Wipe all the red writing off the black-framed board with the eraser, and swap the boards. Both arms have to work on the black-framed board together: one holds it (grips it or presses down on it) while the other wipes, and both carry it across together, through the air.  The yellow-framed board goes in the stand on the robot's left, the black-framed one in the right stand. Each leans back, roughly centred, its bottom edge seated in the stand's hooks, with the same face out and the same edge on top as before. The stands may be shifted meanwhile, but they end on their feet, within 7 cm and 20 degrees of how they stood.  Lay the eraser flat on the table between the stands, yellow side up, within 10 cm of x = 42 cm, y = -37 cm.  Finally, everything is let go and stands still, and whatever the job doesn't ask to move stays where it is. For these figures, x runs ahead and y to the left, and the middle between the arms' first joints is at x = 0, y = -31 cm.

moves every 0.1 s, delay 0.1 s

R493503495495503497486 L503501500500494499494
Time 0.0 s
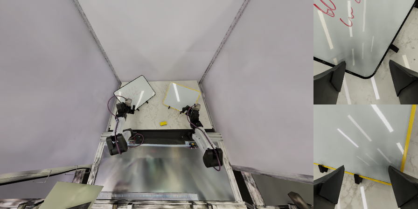C560 R574711360509536593592532478087 L418712366512560579596512476087

R486505490490505493486 L506502499501487499494
R480507485487509490473 L510503499502480497488
R483502485486514488482 L510500500504474497492
R487500485489520487477 L506495503506470496487
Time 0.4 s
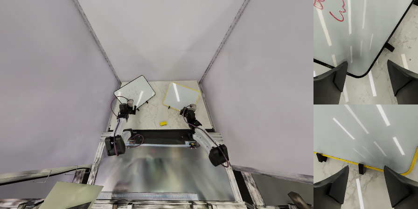C560 R565716357508546588595524479063 L422715364507563577598511482077

R487503484491523485488 L504491506507468496491
R493503487495522487492 L498490506507472496494
R494503489499522488500 L501492506507470496490
R495502491501521489500 L505494505507469496491
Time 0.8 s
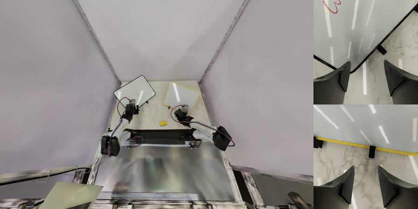C560 R555722351522558578595505469046 L427717363493563578600510502066

R497495497505517493500 L514495504508467497485
R501491500506512496500 L517493505509465496491
R510486503507509498500 L516490507511462496490
R510484505507507498500 L514488508513463496495
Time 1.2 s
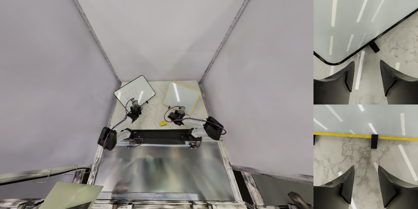C560 R552725348534559573591498459046 L434721361476564573597510523050

R507484506506505498500 L508488507513469497500
R506484507506504498500 L505490504512472499500
R504486506505503498500 L503490504511475499500
R503490505504502498500 L506490504510479500500
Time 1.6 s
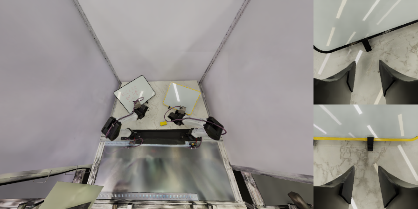C560 R553722349538556574589500455046 L440723361458561567587506549046

R503495502 L505491504509482500500
R502499501 L501489503508485501500
L501489504508487502500
L501489504507488503500
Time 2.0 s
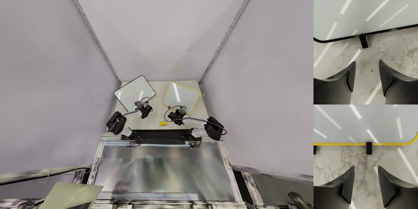C560 R554721349540553575589499454046 L442724361451560563580504559046

L503490504507488503500
R499502500 L504490504507488503500
L501489503506490503500
L498488503506493504500
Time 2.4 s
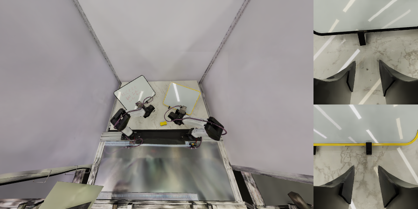C560 R554721349540553575589499453046 L445725361445559559574502567046

L495486503505496504500
L496486504505498504500
R500502499 L497486506505499504500
L498486506505499504500
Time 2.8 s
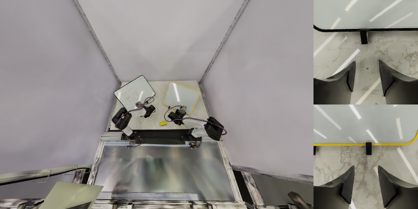C560 R554721349540553575588499453046 L445725360443559557571501570046

L498487506504499504500
L499491504503500503500
L498496501
hold
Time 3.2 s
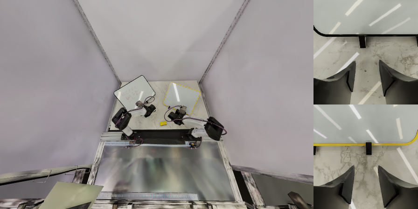C560 R554721349540553575589499453046 L444722362441554559571500571046

hold
L500502499
L500502499
L500502499
L500502499
hold
L500502499
L500502499
L500502499
L500502499
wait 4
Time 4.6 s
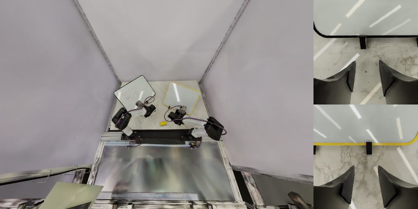C560 R554721349540554575589499454046 L444722362440554559571501571046

hold
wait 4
R505506506 L493505504
R510511513 L485509508
R513514518500500500493 L479512511499500499493
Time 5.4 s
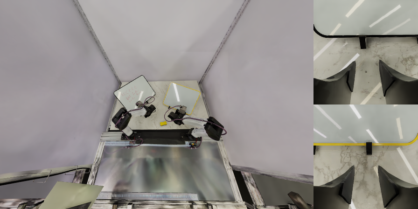C560 R556723350541554574588498453046 L443724362440554559572502570046

R511513521500499501493 L478510516501500498493
R503510522501497502495 L486505519502501497495
R500508521502497502500 L492503520504502497500
R498507520502496502500 L495502521504501497500
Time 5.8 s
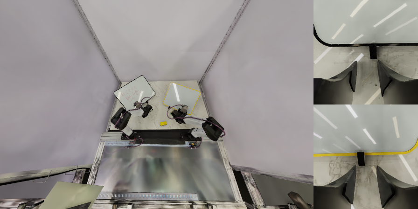C560 R561727354543555572587496451039 L436728364439555557570506571040

R498506519502497502500 L494504519503501497500
R497503515502497502462 L495502515502501497461
R495500511502498502462 L498502510501501498461
R495498507503498502476 L500501506501501498476
